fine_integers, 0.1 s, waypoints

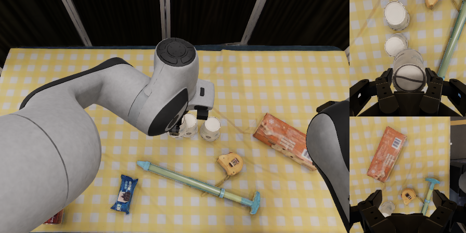R 333 -329 295, -1 0 -100, -100 3 1, 85. L 414 5 178, 0 -1 -100, -100 2 0, 56. Camera 150 -12 872, 37 3 -93, 8 -100 0
33308,-32856,29485,21869,-22485,-53,8492,41442,497,17782,21915,-22419,25,5564

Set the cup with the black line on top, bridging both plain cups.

33262,-32783,29466,21868,-22483,-52,8494,42641,-1942,18100,21847,-22490,-64,5577
